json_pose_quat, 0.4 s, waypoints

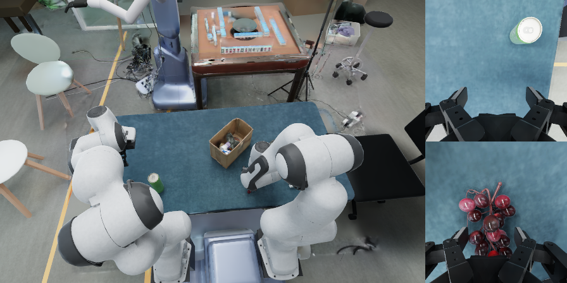R 321 -183 34, 0 -1 -100, -35 -94 1, 68. L 371 440 255, 2 2 -100, -100 -6 -2, 85. Camera -181 38 1169, 56 -1 -83, -5 -100 -2
{"right": {"position": [0.321, -0.183, 0.034], "rotation": [0.004, 0.984, -0.176, 0.002], "gripper": 0.068}, "left": {"position": [0.371, 0.440, 0.255], "rotation": [0.011, -0.729, 0.685, 0.000], "gripper": 0.085}}

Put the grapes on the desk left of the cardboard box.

{"right": {"position": [0.323, -0.181, 0.032], "rotation": [0.002, 0.985, -0.175, 0.000], "gripper": 0.011}, "left": {"position": [0.375, 0.440, 0.250], "rotation": [0.000, -0.721, 0.692, -0.001]}}
